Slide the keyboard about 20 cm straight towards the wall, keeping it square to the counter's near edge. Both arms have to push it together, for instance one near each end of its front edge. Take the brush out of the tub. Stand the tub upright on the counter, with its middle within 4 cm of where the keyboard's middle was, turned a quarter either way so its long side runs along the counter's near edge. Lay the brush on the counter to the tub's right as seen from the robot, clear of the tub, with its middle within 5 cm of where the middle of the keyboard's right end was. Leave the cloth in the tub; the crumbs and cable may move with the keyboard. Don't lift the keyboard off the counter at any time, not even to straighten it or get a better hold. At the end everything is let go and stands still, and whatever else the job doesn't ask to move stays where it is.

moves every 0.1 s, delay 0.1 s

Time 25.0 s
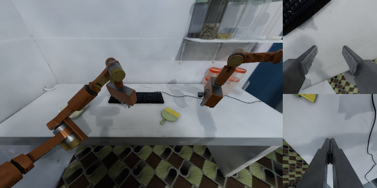C535 R593600362499598519541483590000e656504297 L468600362505597525587508451042e411586311 E500535

L432503511500491503500
L433503511500491503500
L433503512500492503500
L432503512500492503500e463509495
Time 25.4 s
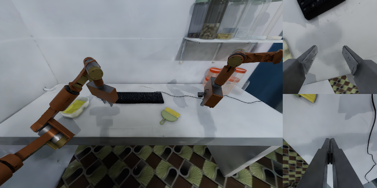C535 R593600362499598519541483590000e656504297 L439601366498597525592512462042e393589311 E500535

L434503511500492502500e466508494
L433504510499492502500
L435504510499492503500
L439503510500492503500
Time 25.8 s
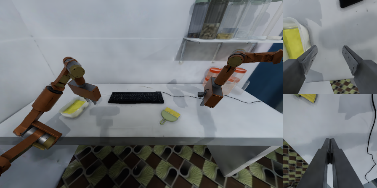C535 R593600362499598519541483590000e655504297 L411602370491597524595515473042e378591309 E500535

L455502507500494502500
L470501504500496501500
L487501502
L497501501
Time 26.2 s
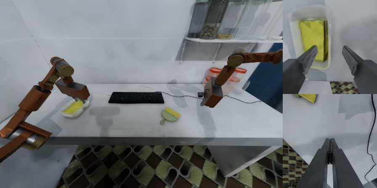C535 R593600362499598519541483590000e656504297 L397603372488596523596517479042e369590307 E500535

hold
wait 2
L499505501
L499511503
L499519505500501500491
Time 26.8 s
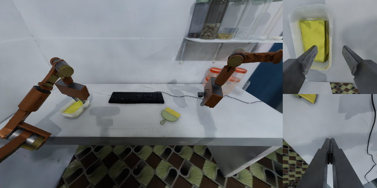C535 R593600362499598519541483590000e656504297 L397605373488596524596517479042e368591306 E500535

L498525506500501501491
L498525505500500501494
L499524504
L499516502500500500468
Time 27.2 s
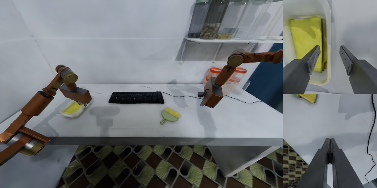C535 R593600362499598519541483590000e656504297 L397614375488596524596517478032e367595304 E500535

L499510501500500500468
L499505500500500500488
L500501500500500500495
L500501500499500500495
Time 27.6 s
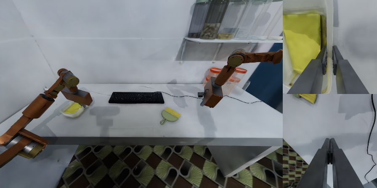C535 R593600362499598519541483590000e656504297 L397616375488596524596518478006e367597303 E500535

L500501500499500500495
hold
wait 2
L499494499
L499488498
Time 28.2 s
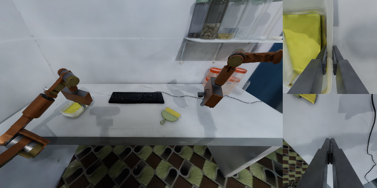C535 R593600362499598519541483590000e656504297 L396616375488596523596518478006e367596303 E500535

L501477495500501500495
L504468492500502500495
L518472490501508500495
L532480488501514499495
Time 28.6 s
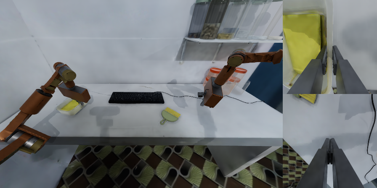C535 R593600362499598519541483590000e656504297 L399605372489596524595518474006e369593306 E500535

L545491486500519499495
L554499485500522500495
L557502484500523500495
L558502484500524500495
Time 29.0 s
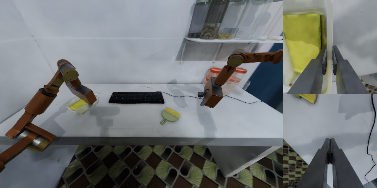C535 R593600362499598519541483590000e656504297 L420604366497596526582517445006e378593308 E500535

L558503484500525500495e532506502
L558503484500525500495e533505502
L560503483500524500495
L558502484500524500495
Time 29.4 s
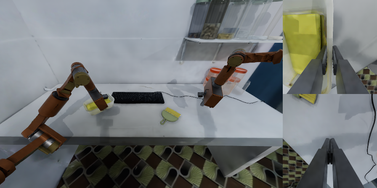C535 R593600362499598519541483590000e656504297 L445605359507597525556517419006e390594309 E500535

L557503484500524500495
L558504484500523500495
L557506484500522499495
L554508484499520499495
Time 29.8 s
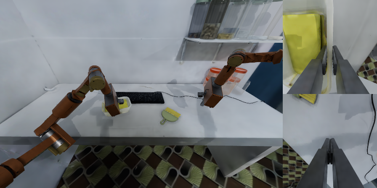C535 R593600362499598519541483590000e656504297 L470607353516596521524517404006e402593309 E500535

L548512485499517500495
L544514486500515500495
L530512490500510500495e520505494
L519508494500506500495e515505495
